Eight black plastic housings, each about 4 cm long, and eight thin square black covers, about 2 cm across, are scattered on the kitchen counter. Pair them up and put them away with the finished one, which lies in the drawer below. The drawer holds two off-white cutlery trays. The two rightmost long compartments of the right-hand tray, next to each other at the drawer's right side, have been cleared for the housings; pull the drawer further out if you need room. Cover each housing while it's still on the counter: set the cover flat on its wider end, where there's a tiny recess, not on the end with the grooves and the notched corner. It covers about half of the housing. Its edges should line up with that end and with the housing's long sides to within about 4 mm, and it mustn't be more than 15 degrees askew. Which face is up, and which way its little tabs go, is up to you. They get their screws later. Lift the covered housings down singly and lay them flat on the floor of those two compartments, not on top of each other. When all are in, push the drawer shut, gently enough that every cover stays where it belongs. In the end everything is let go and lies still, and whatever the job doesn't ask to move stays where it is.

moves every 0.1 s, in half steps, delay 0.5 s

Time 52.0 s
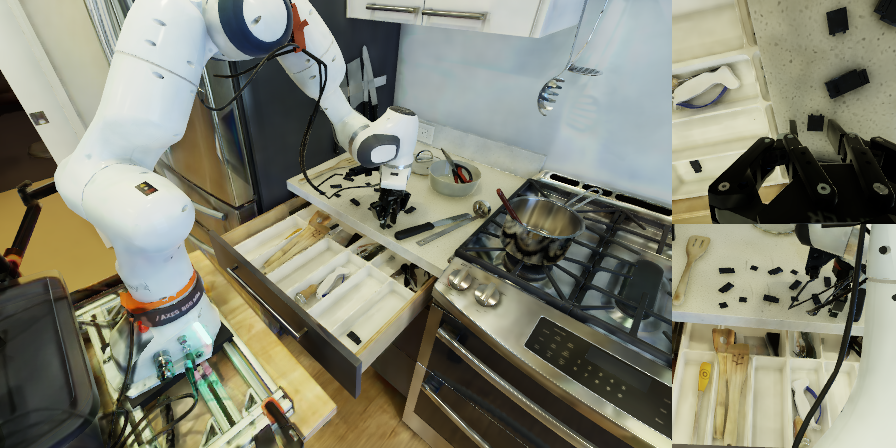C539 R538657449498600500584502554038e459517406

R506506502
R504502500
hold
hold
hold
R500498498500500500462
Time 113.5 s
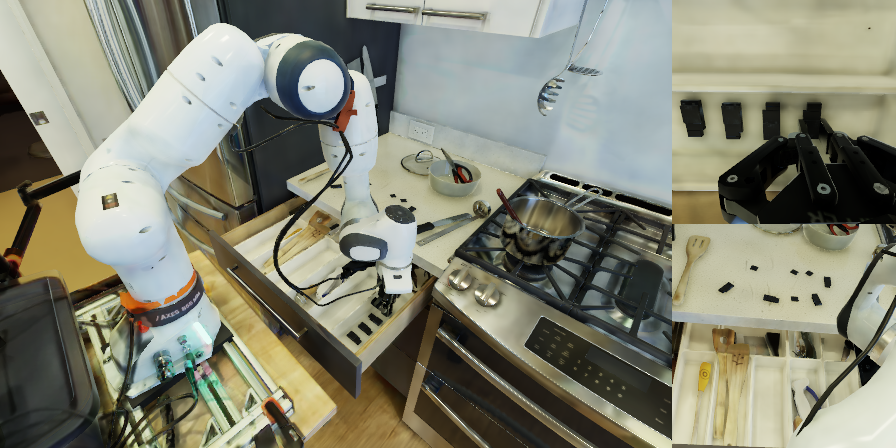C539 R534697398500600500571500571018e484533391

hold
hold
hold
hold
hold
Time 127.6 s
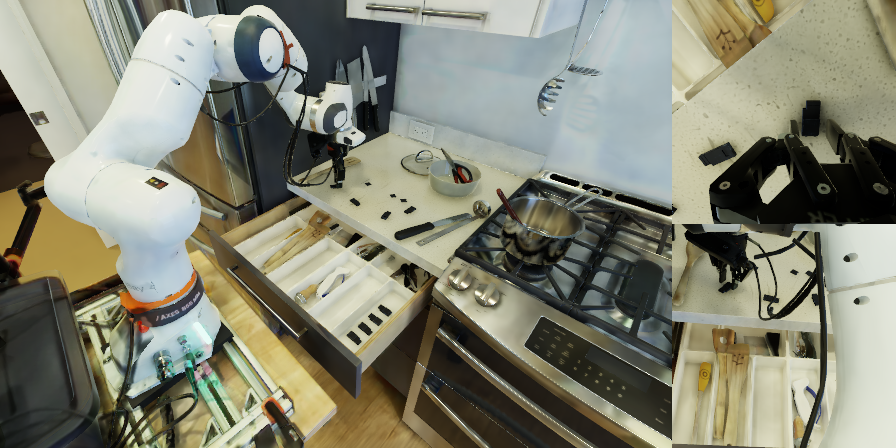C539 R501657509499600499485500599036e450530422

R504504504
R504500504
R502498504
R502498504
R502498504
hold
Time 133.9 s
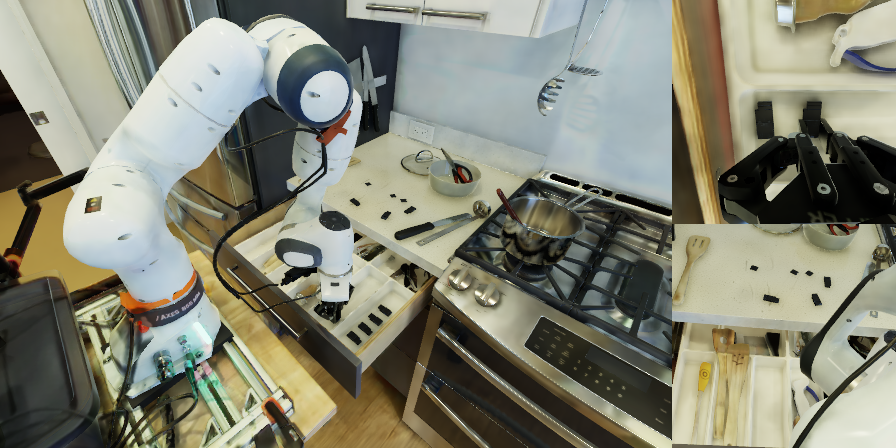C539 R497697393499600500571501570018e485529383

R494496496
R496496498
R498496498
hold
hold
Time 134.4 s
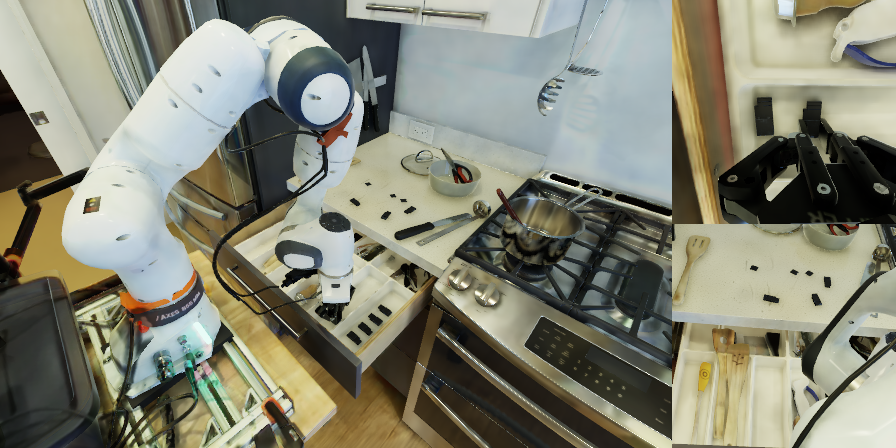C539 R498697392499600500571501570018e486530382

hold
hold
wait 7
R498500500500500500520
R500502500500500500520
R500502502500500500520
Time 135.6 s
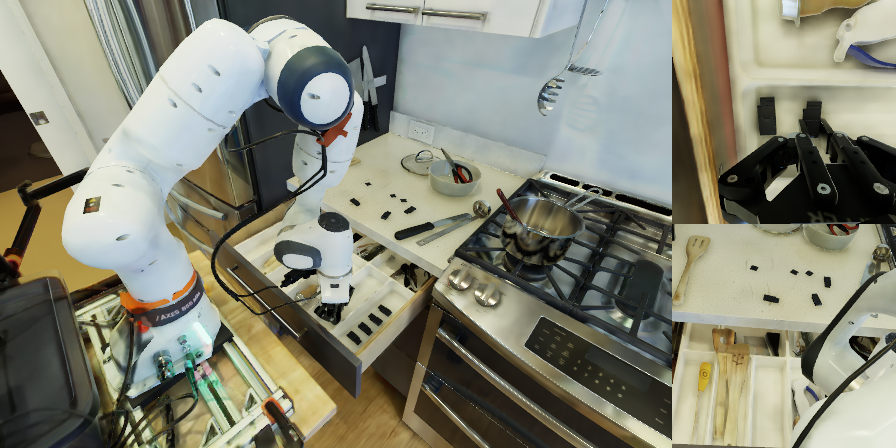C539 R497696392500600500571501571018e485529382

R500502502500500500513
R500502502500502500505
hold
hold
hold
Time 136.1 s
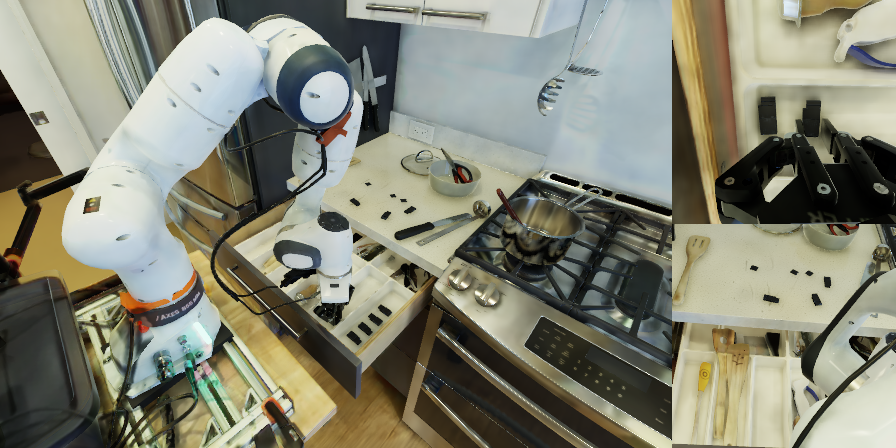C539 R497696392500600500571501571029e485529382

hold
hold
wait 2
R500486500
R500470500
R498428500
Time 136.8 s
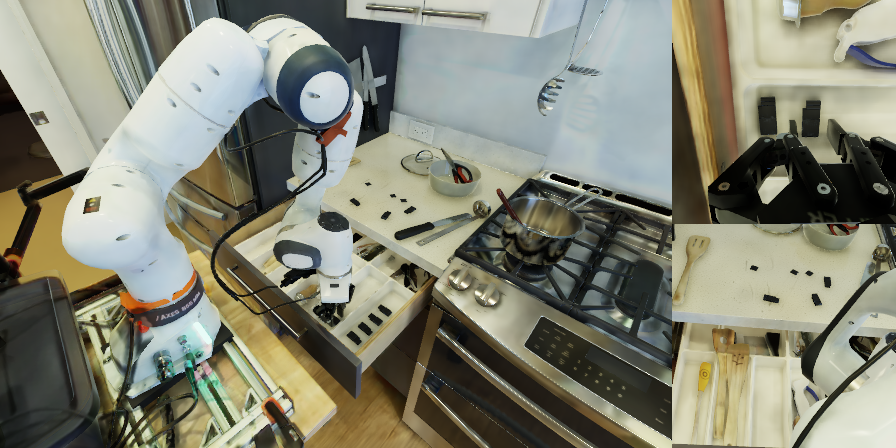C539 R497696392500600500571501570038e485529382

R496388498
R497344508
R501312516
R522316558500490502500
R537332597502482502500
R552368636504472502500
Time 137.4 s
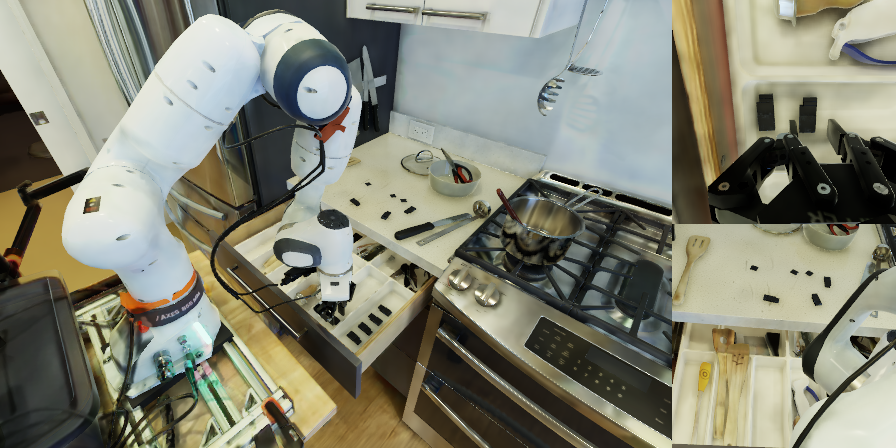C539 R498693392501600500571500570038e482525382

R566404647504464504500
R588430647500458504500
R606446644498454504500
R618456647496452502500
R621468651496448502500
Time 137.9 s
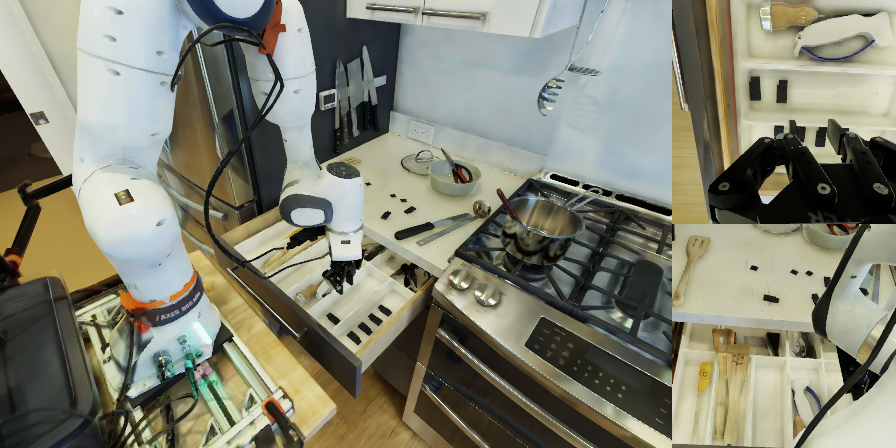C539 R504666400501600499567500574038e458503387

R623486655496444502500
R623502661494442504500
R622516667494442504500
R624526671496444504500
R626532670496448504500
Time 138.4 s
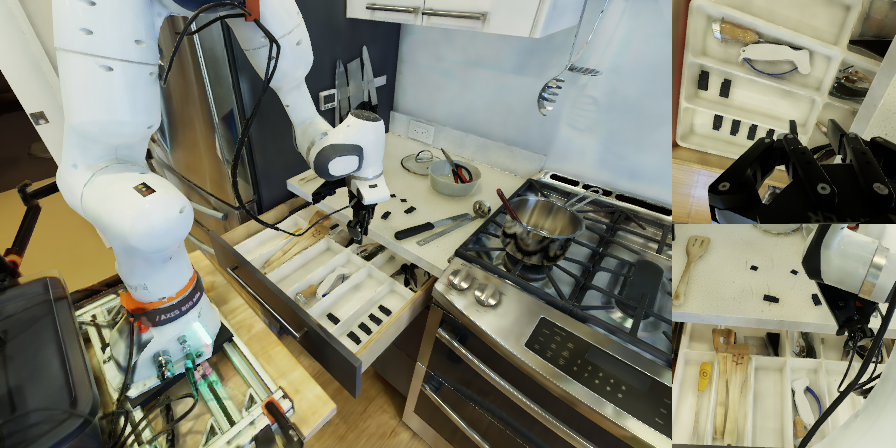C539 R518650429501600502545498589038e449500390

R628534668498452504500
R616544647498460504500
R603552630498468504500
R577564596500478504500
R559568570500484504500
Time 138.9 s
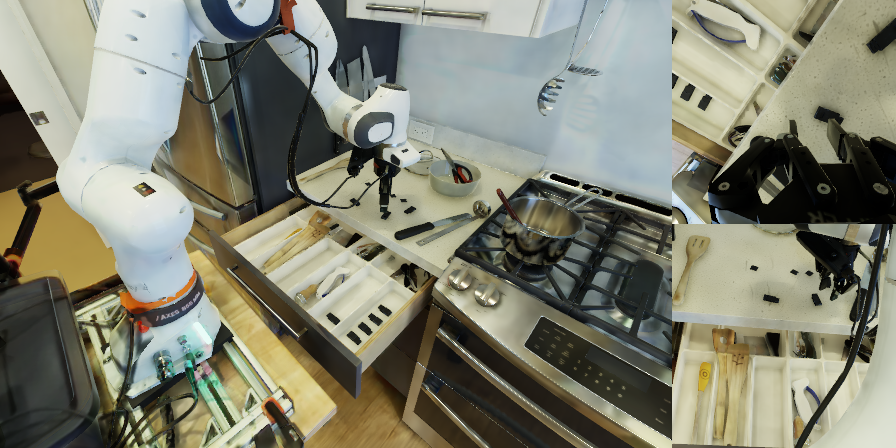C539 R537645458502600501515499599038e457512401

R541564543500488504500
R528554528500490504500
R519540517502492506500
R511530513502492506500
R507522509502492506500
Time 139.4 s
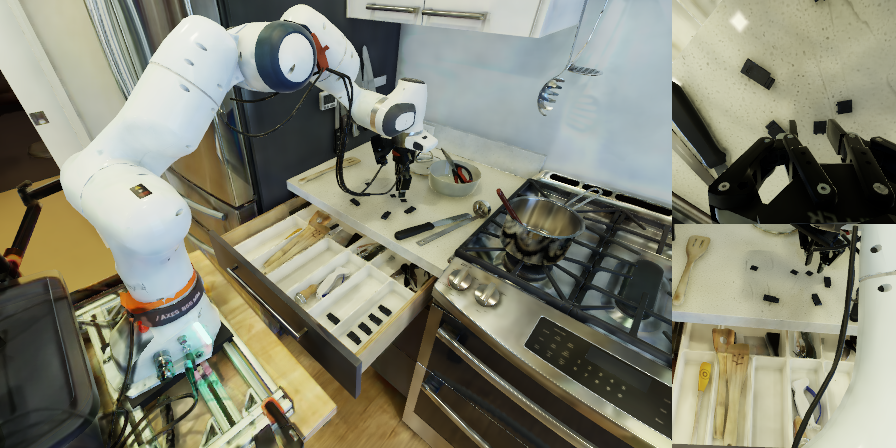C539 R552650480502600499497501600038e467533411

R503518508502492506500
R502516506502492506500
R502514506502492504500
R500512506502492504500
R500512506502492504500
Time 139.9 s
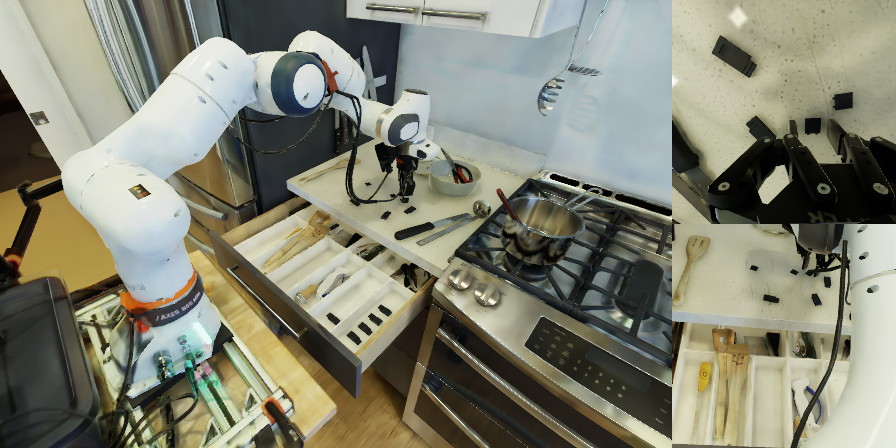C539 R556657484502600499495501600038e471543414

R500512506502492504500
R502510504500494504500
R504508502
R504504502
hold
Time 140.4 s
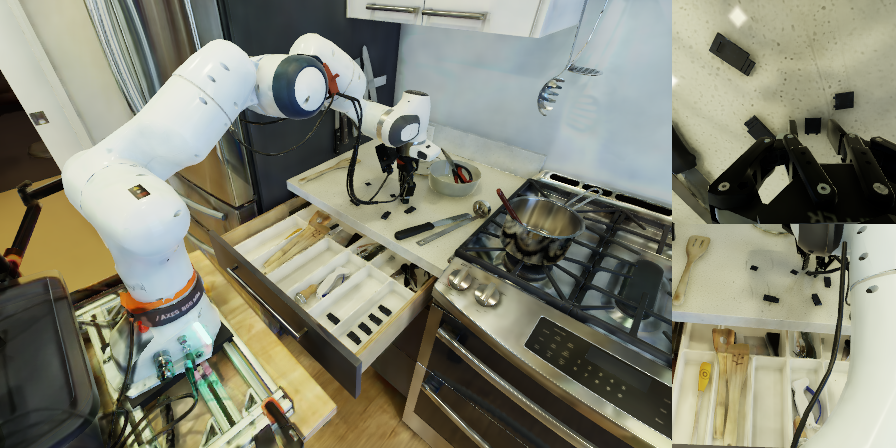C539 R557658484502600499495501600038e472545414

hold
hold
hold
hold
hold
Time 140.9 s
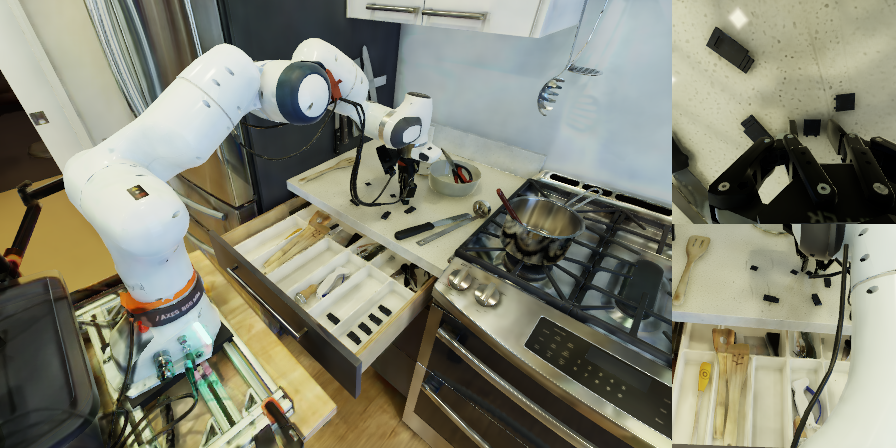C539 R557660485500600499492501600038e473547414

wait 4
R498500498500502500462
R498500498500502500462
R496500498500502500464
R496502498500502500473
R496502498500502500482
R496502500500502500483
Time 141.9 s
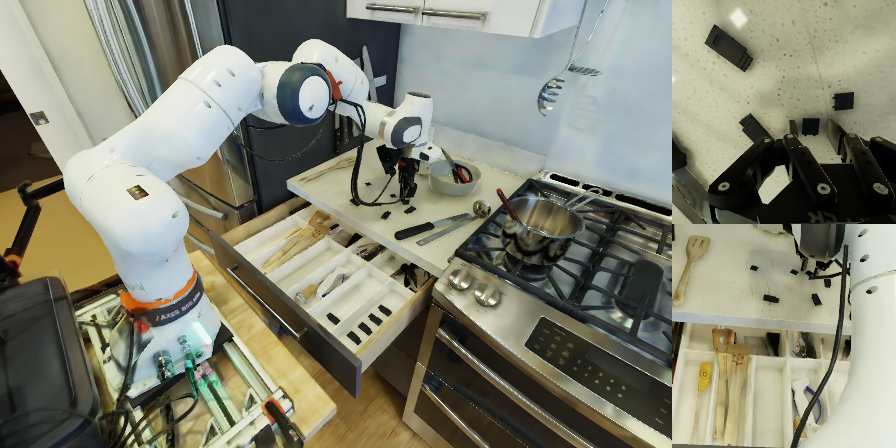C539 R557660485500600499492501600037e473547414

R496502500500502500483
R496502500500502500483
R496502500
R496502500
R496502500
R496502500
R496486498
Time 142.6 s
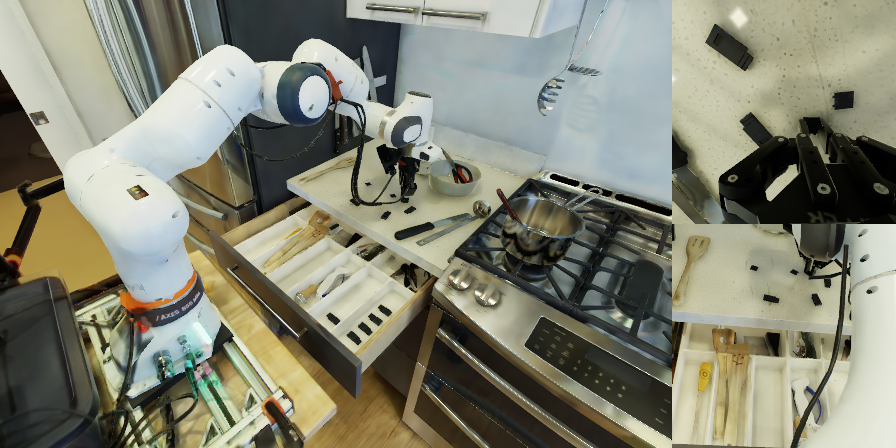C539 R557659485500600499492501600017e473547414

R496472498500496500490
R499446488500466500490
R504420476500436500490
R514428449500408500490
R519448425502394502490
R520478421502410504490
R519502431502430504490
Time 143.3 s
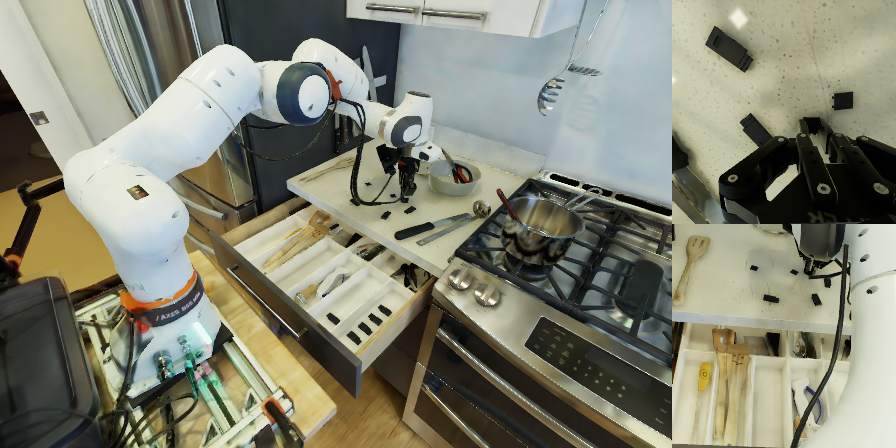C539 R557659485500600499491501600017e473546413

R513504459504456500490
R509500485504472498490
R506490498504484496490
R510482505504488496490
R514480501504492494490
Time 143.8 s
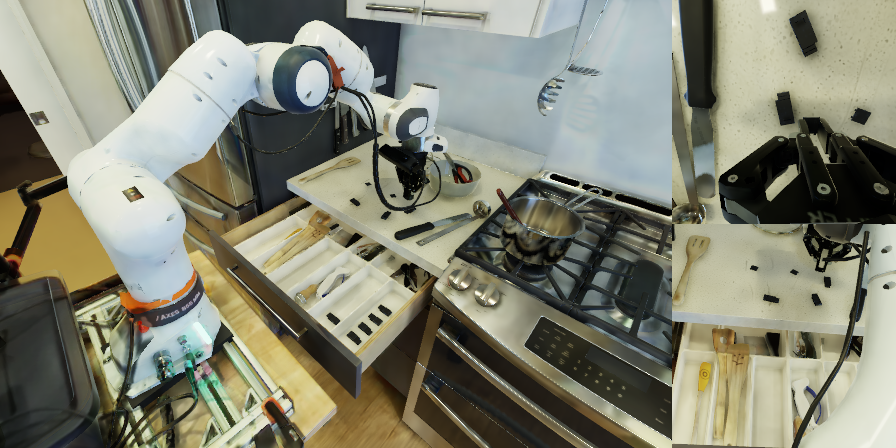C539 R559652476499600498444501583017e474539409

R516480499502492494490
R514484497502496496490
R508490497
R504496496
hold
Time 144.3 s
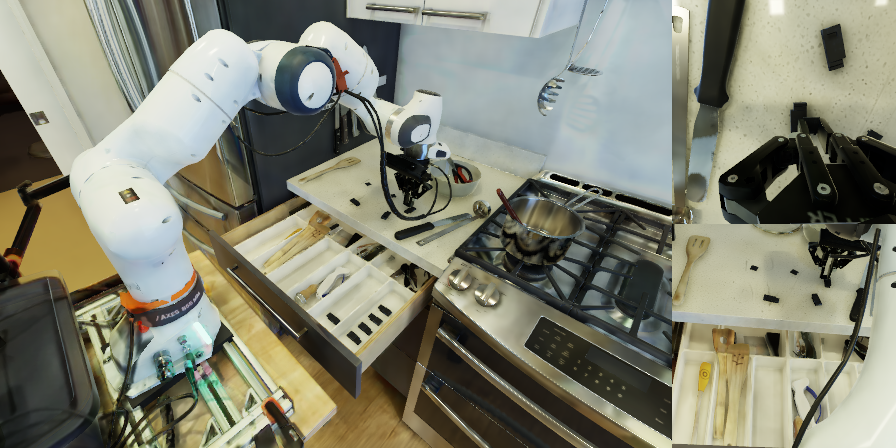C539 R558655473498600498434500575017e475538407

hold
hold
hold
hold
hold
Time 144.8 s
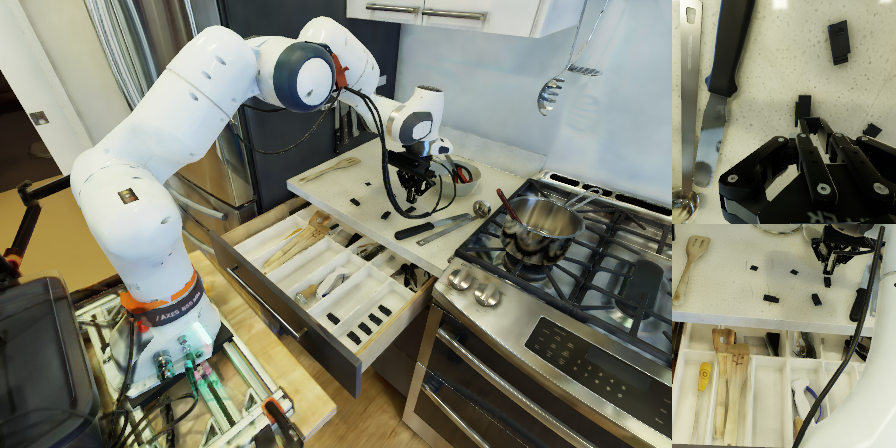C539 R560652472500600500432500574017e475536406

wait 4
R504508500
R506514498
R508520499
R510524497
R512528497
R512526497
R512524499
R512520501
R512516503
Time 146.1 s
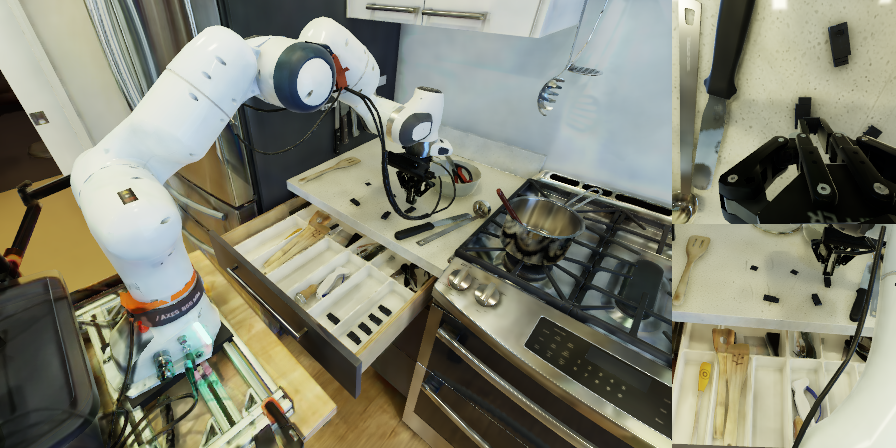C539 R560653472500600500432500573017e476536405

R512512505
R512510505
R512510505
R512510505
R512510505
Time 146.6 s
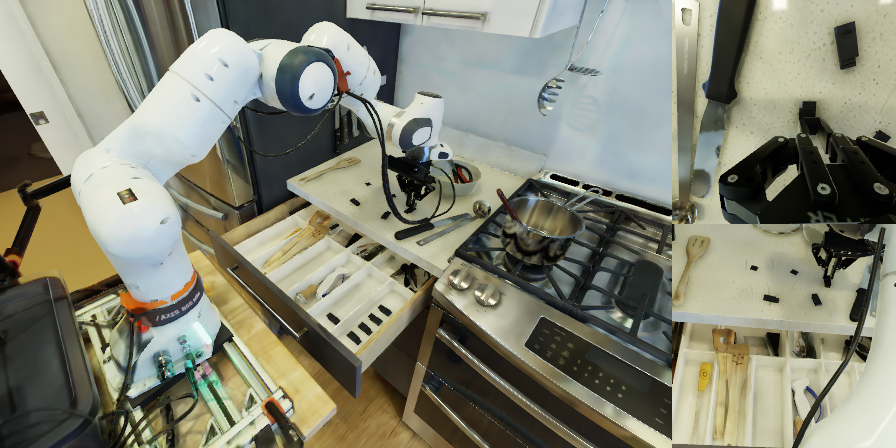C539 R560656471499600499432500574017e476537405

R510508505
R508504503
R504502502
hold
hold
R498498498
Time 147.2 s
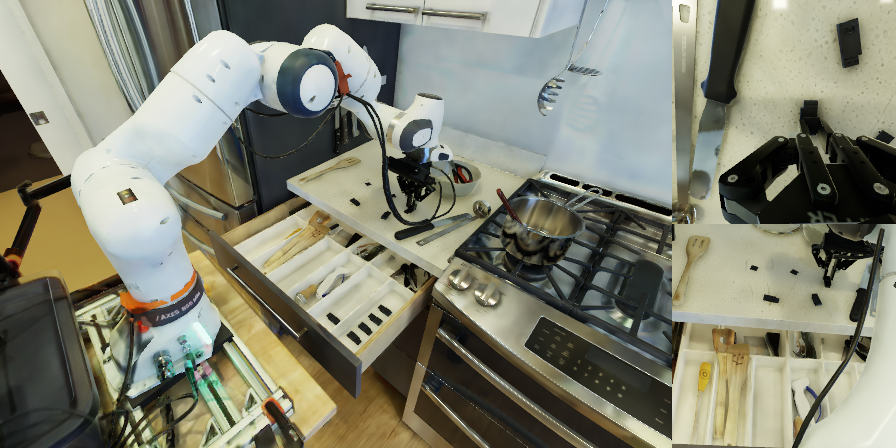C539 R561657472500600499433500574017e477539406

R496498498
R496498498
R496498498
R496498498
R496498498
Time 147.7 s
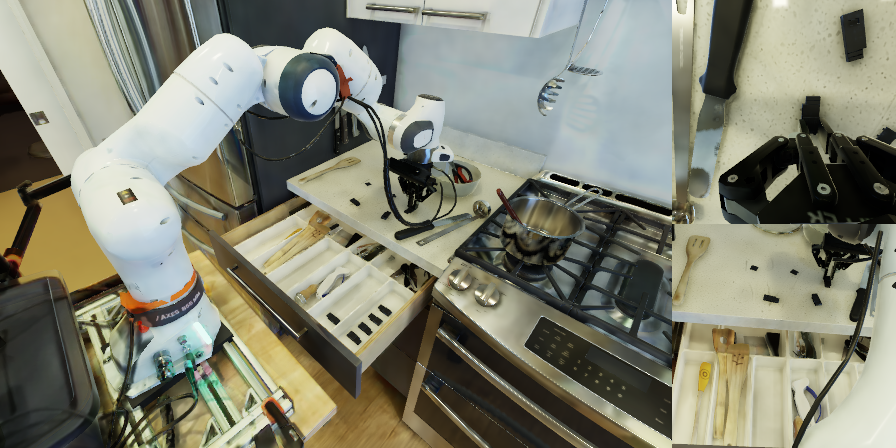C539 R562657472500600500432500574017e477540406

R496498498
R494498496
R494498496
R494498496
R494498496
R494498496
R494498496
R494498496
R494498496
R494498496
R496496498
R496496498
R498496500
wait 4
R502502502
R504502504
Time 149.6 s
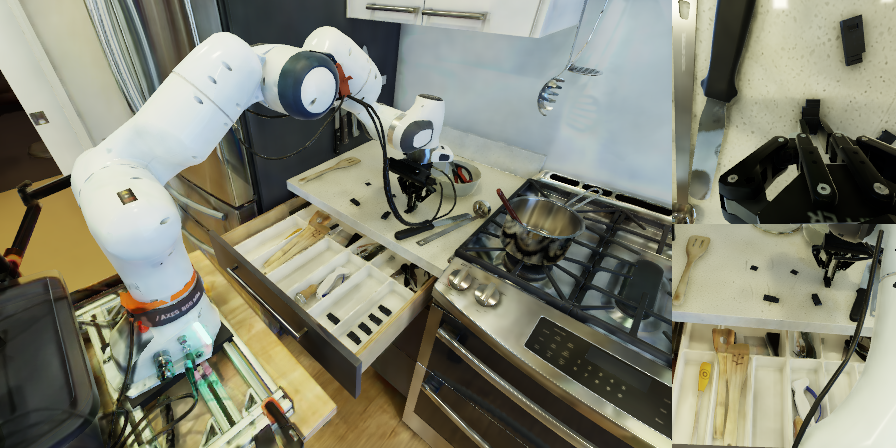C539 R561657471500600499432500574017e477539406

R504502504
R504502504
R504502502
R504502502
R504502502
R504502504
R504502504
R504502504
R504502504
R504502504
R504502504
R504502502
R502504502
R502504502500500500519
R500504500500500500519
R500502500500500500519
R500500500500500500512
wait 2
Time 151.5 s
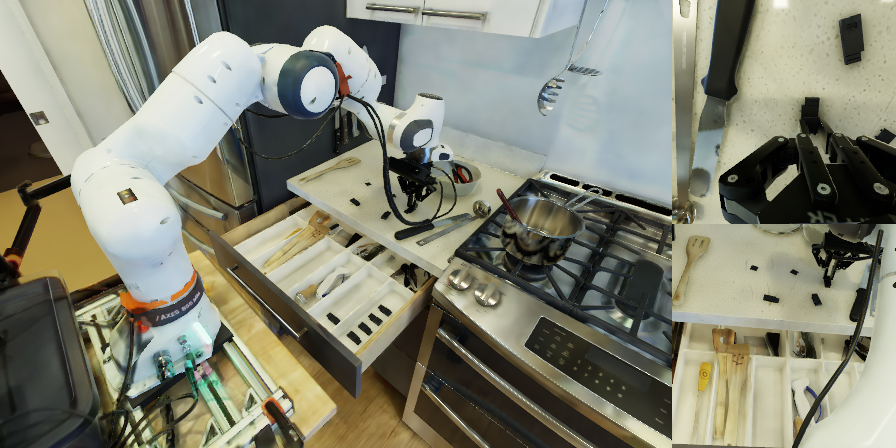C539 R562657472500600499432500574017e477539406

hold
hold
hold
hold
hold
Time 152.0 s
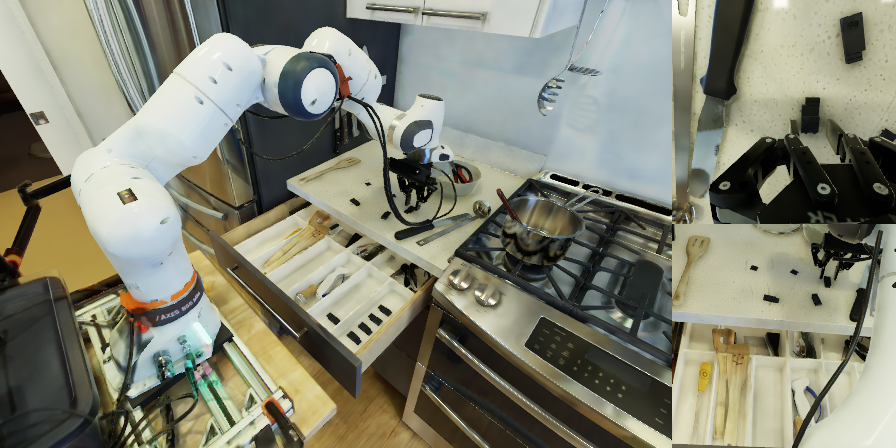C539 R562657472500600499432500574036e477540406

hold
R500506500
R500512500
R500514500
R500514500
R502510502
R504504502
R504502504
R504500504
R504502504
R504502504
R504502502
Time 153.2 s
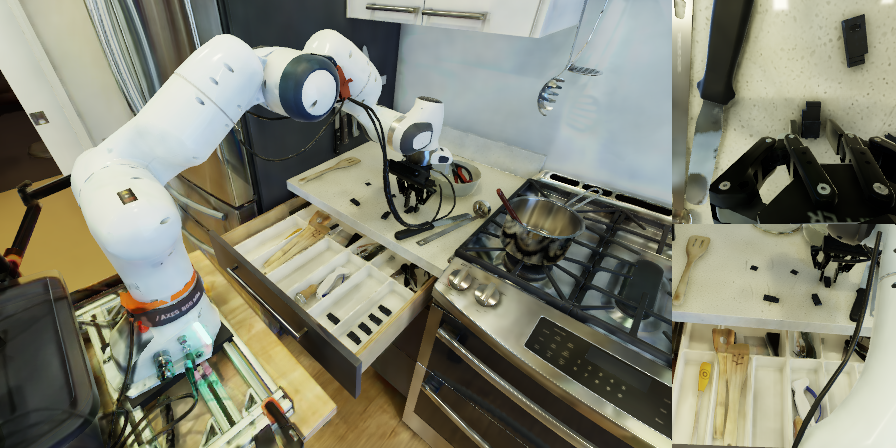C539 R561659471499600499432500574036e477540406

R504502502
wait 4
R502500500502500500464
R500500500500500500464
R500500500500500500466
R500500500500500500475
R500500500500500500482
R500500500500500500482
R500500500500500500482
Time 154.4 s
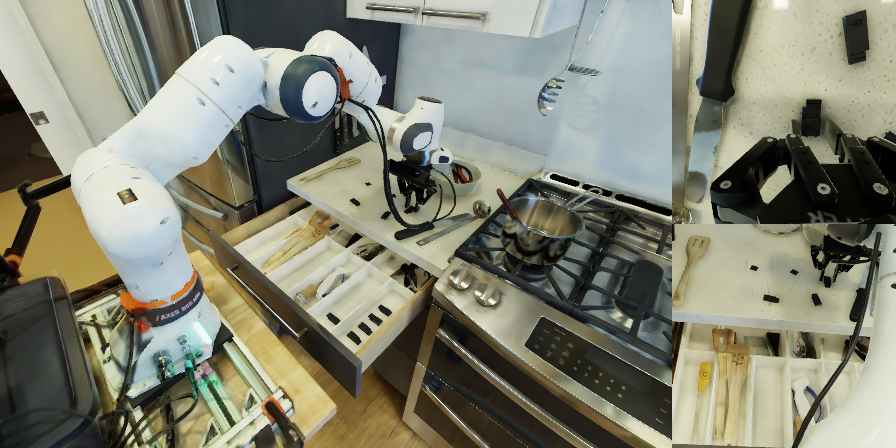C539 R562659472500600499432500574029e477541406

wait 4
R500484500
R500468500
R487442483500508500490
R470418466500518500490
R434424421500540502490
R398440380498556504490
R365464344498578504490
R340480322498592504490
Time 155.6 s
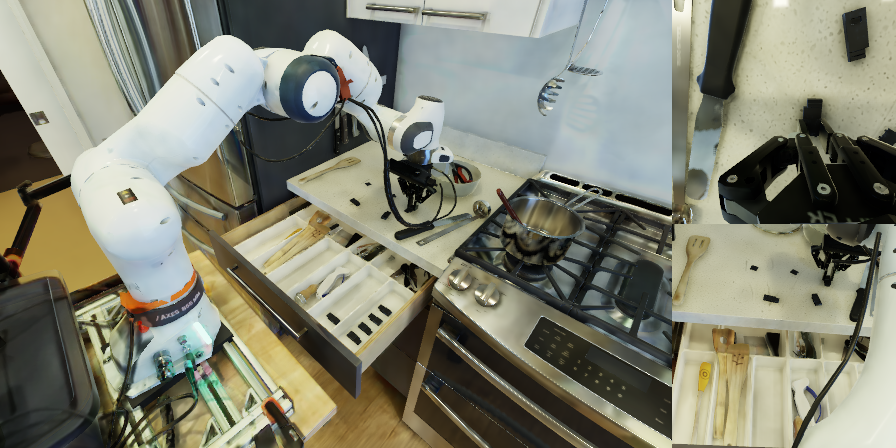C539 R562658472500600500432500574018e477540406

R325490313498604504490
R315494310500612504490
R315504314500614502490
R318510320500616502490
R324524327502610502490
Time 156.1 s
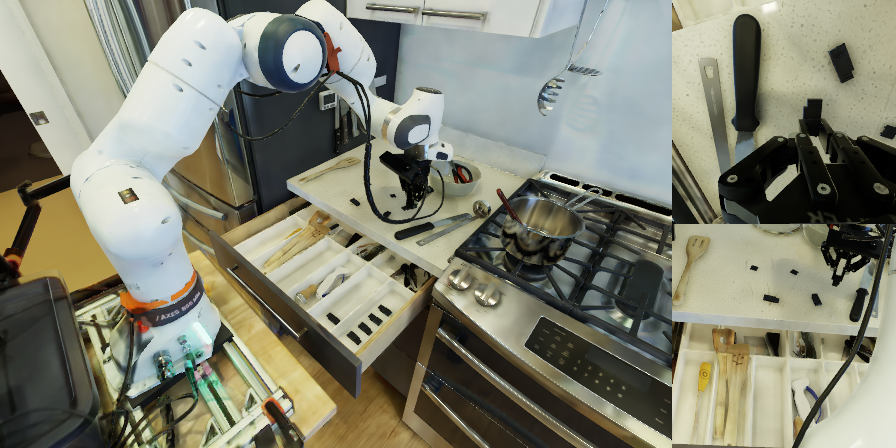C539 R557650460501600500456500590018e471525401

R332534333502606502490
R343550344502592500490
R352562353500580500490
R384594391500552500490
R413624426502530502490
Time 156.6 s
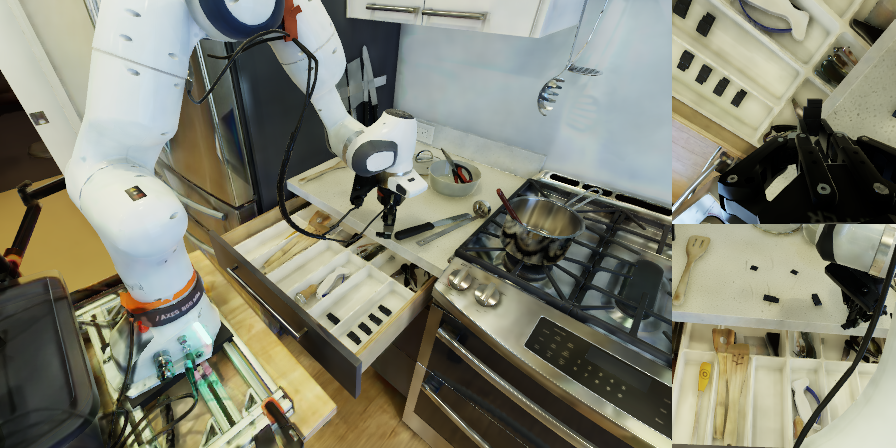C539 R533654429500600499523501597018e459508394

R449640460502514502490
R471648480502506504490
R486628495
R495606508
R499576514
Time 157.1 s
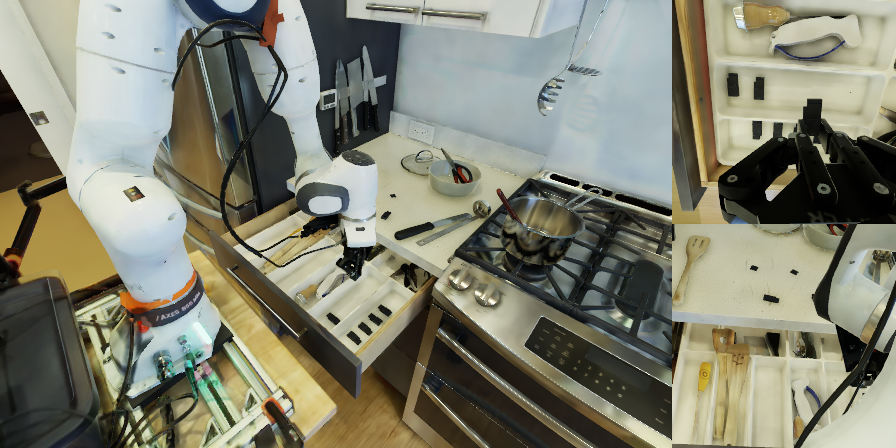C539 R510667403501600499568500574018e458505390

R499554516
R497534514
R495522512
R495514512
R493508510
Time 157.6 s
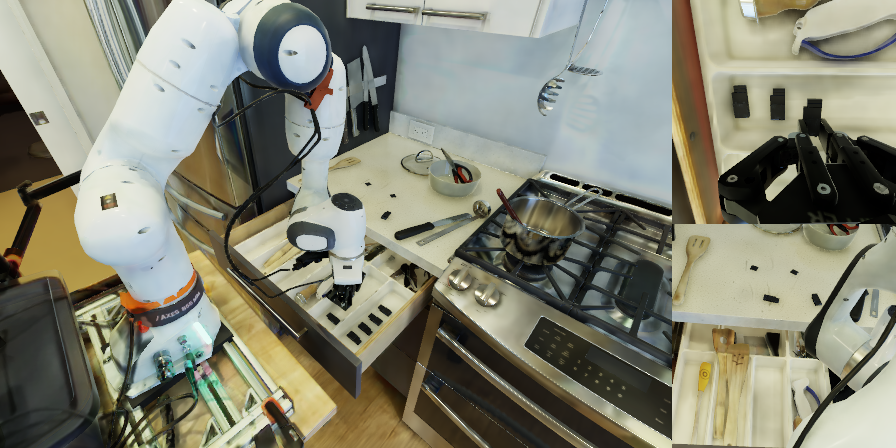C539 R505690397500600498571501570018e477522390

R493504510
R491500509
R491500507
R491498507
R491498507
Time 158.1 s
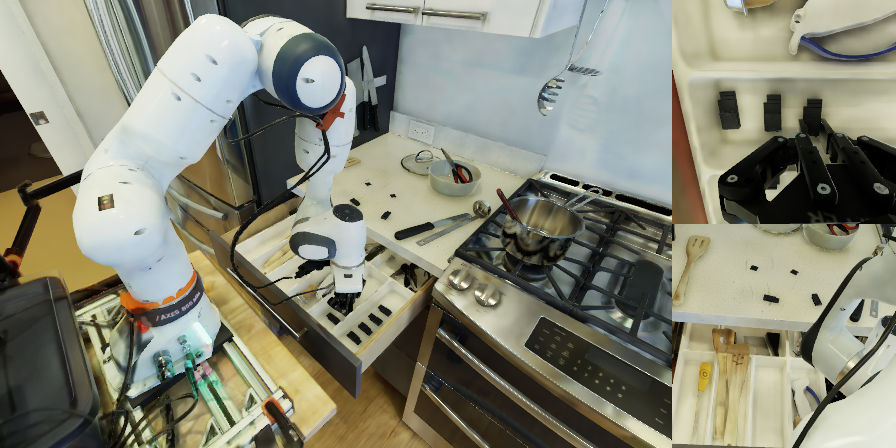C539 R506696398500600498571501570018e481529390

R492498505
R494498502
R494498500
R494498500
R494498500
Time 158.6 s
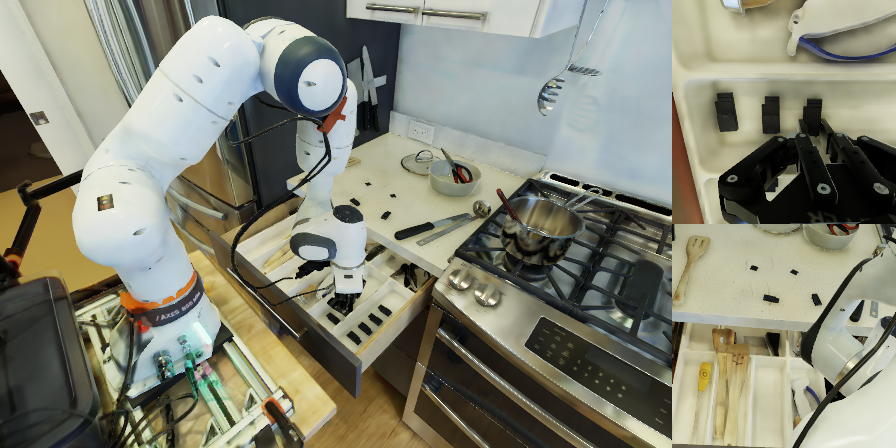C539 R506697399500600499571501570018e482529390

R494498500
R496498498
hold
hold
hold
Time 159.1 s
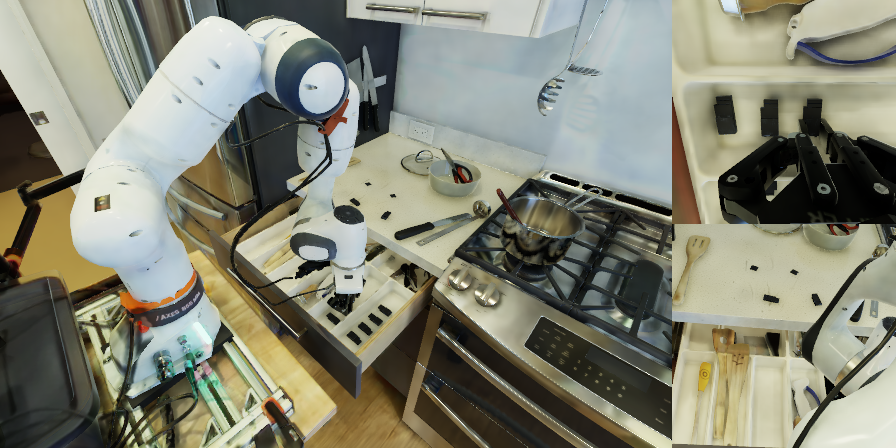C539 R505697400499600500571500570018e483529389

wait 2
R500498500498500500520
R500498500498500500520
R500498500498500500520
R500498498498500500513
R500498498500502500505
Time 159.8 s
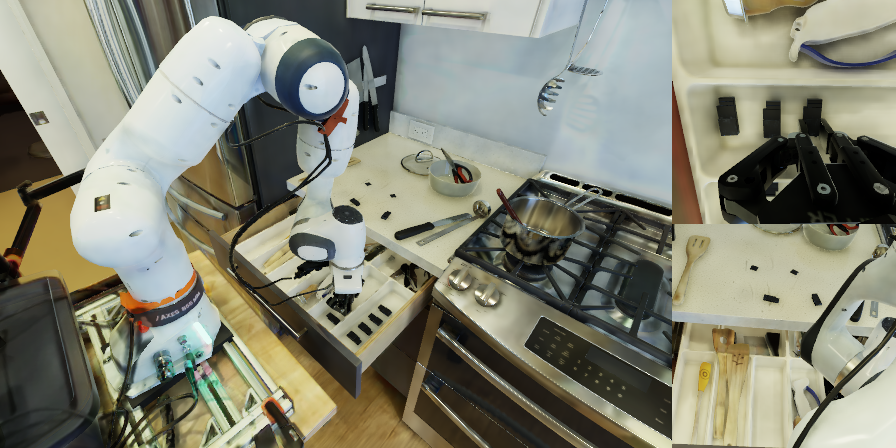C539 R505697399499600500571500571018e483529389

hold
hold
hold
hold
hold
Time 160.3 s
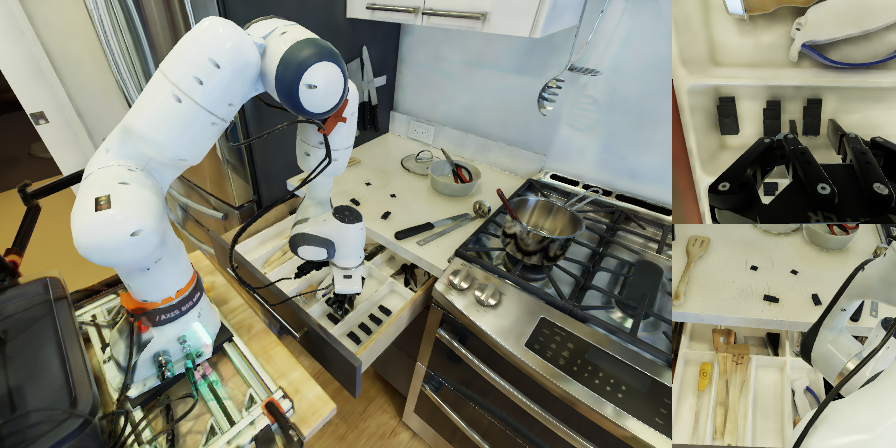C539 R505697399499600500570501571038e482529389

hold
hold
R500482500
R500466500
R498424498
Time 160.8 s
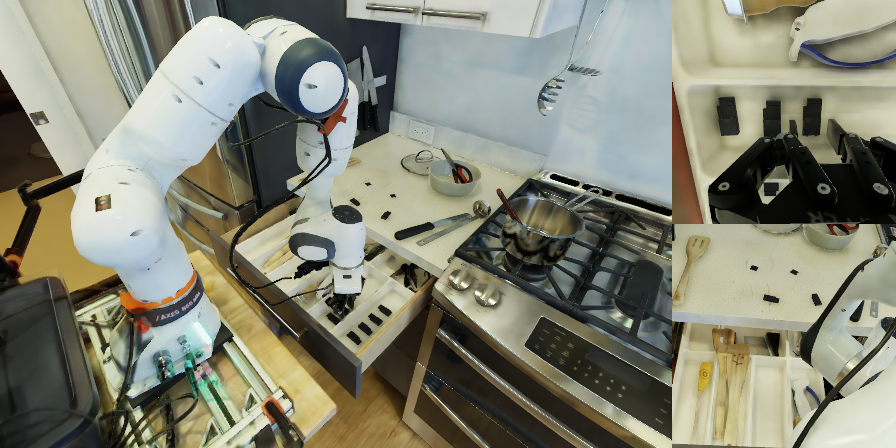C539 R505697399499600500571501570038e482529389

R496386498
R497344512500496502500
R500314530500492502500
R512320579502464502500
R523338620502436504500
R532378641502410504500
R546414640500398504500
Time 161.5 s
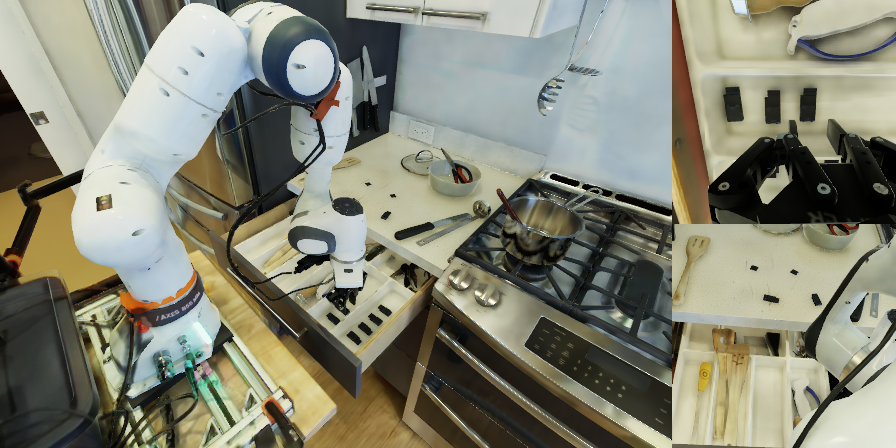C539 R506688398501600499571500570038e476521388

R561442631498390504500
R573458624496384502500
R575470622496380502500
R573480628498378502500
R571492629498378504500
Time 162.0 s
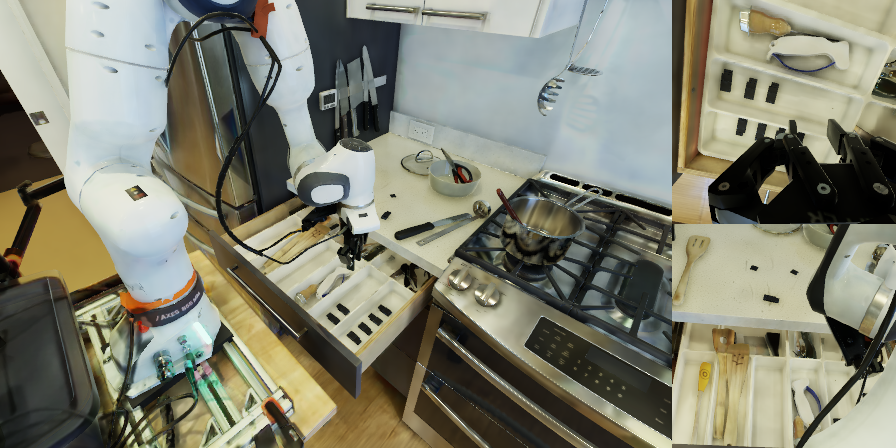C539 R511659414501600500545499589038e453501389

R575502630498378504500
R577512632498378504500
R578520636498380504500
R580526644498380504500
R579528650498378506500
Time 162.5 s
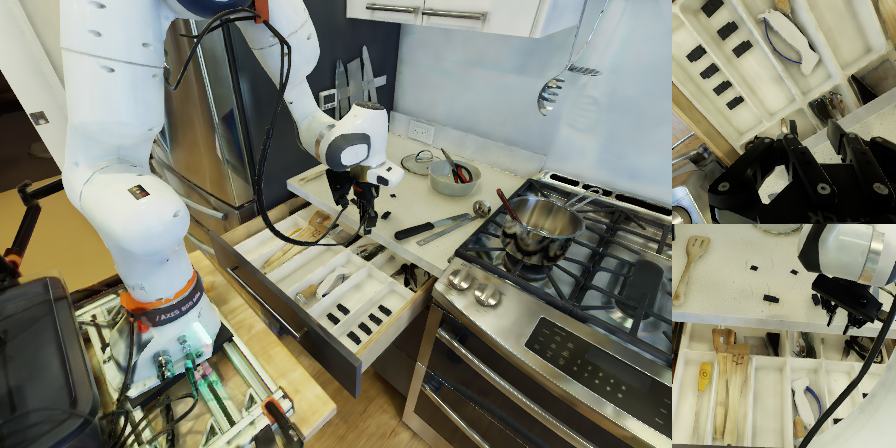C539 R520648436502600500475500597038e452501389

R585530662498378506500
R590530673500380506500
R588540667500398506500
R581552656502414506500
R565566623502442506500
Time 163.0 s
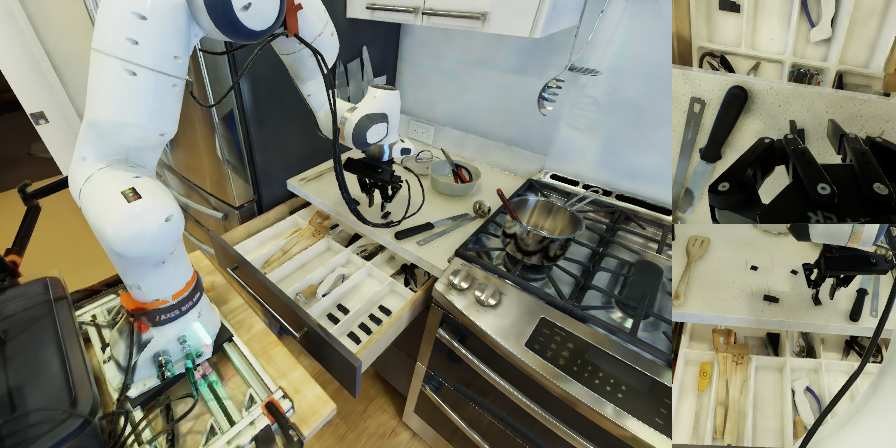C539 R531645457503600500416502554038e460509395

R551576596504462506500
R535574565502478504500
R525566546502486504500
R514550535502490504500
R506538529502492504500
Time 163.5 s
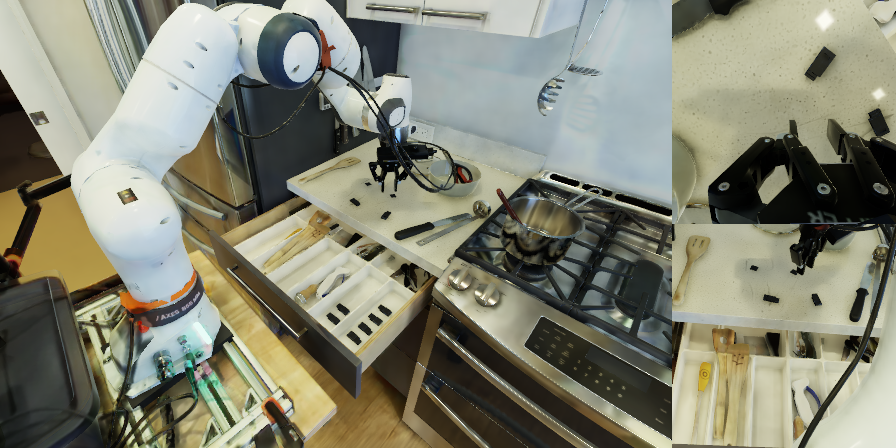C539 R543647482502600499400502493038e470526404

R500530526502492504500
R498526524502494504500
R496522522502494504500
R495520520502494504500
R495518520502494504500
